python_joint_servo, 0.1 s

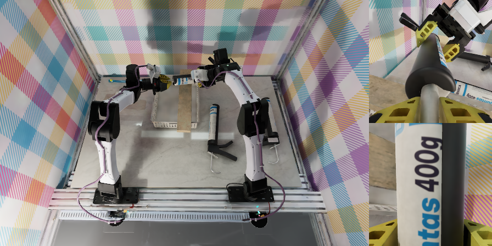R joints 15 130 125 -45 -27 -85, 549 -90 193, 44 58 -69, 79 11 60, 49. L joints -10 123 89 19 65 10, 510 65 214, 25 -96 -12, -96 -26 8, 16. Camera -189 -9 980, 51 0 -86, -1 -100 -1
right.servo_j([0.254, 2.269, 2.175, -0.777, -0.468, -1.476])
right.gripper.move(0.049)
left.servo_j([-0.170, 2.153, 1.545, 0.332, 1.136, 0.182])
left.gripper.move(0.016)

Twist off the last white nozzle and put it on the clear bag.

right.servo_j([0.259, 2.264, 2.169, -0.772, -0.462, -1.476])
right.gripper.move(0.006)
left.servo_j([-0.167, 2.156, 1.553, 0.318, 1.136, -0.356])
left.gripper.move(0.000)
